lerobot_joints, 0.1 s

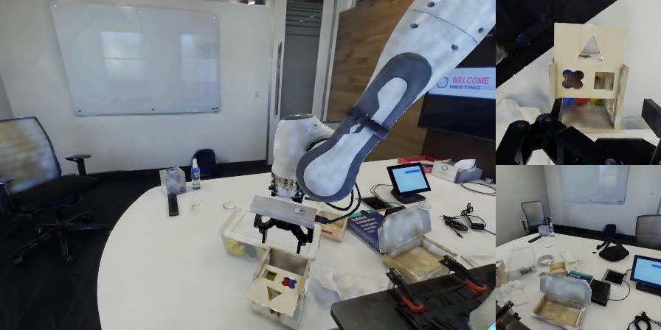R joints 71 12 -20 -142 7 155 83, 318 371 253, 3 2 -100, 63 77 4, 88. Camera -148 615 679, 89 -28 -36, -30 -96 2
{"j1.pos": 70.5, "j2.pos": 11.8, "j3.pos": -20.0, "j4.pos": -141.7, "j5.pos": 6.8, "j6.pos": 154.6, "j7.pos": 82.9, "grip.pos": 100}

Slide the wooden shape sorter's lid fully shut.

{"j1.pos": 70.1, "j2.pos": 14.2, "j3.pos": -19.9, "j4.pos": -139.2, "j5.pos": 8.6, "j6.pos": 152.2, "j7.pos": 83.1, "grip.pos": 100}
